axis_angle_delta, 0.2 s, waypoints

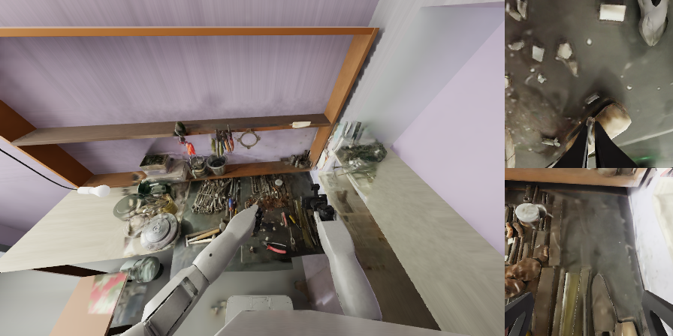R 601 -284 200, 79 -8 -61, 1 -99 14, 89. L 476 44 59, 2 -1 -100, -94 34 -2, 6. Base. Camera 155 61 924, 69 0 -73, 0 -100 0

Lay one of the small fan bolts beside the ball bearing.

right position: 0.0 0.0 0.0; rotation: -0.01 1.00 -0.09 0.1
left position: -2.8 0.0 0.2; gripper: 0.0
base: 0.0 0.0 0.0
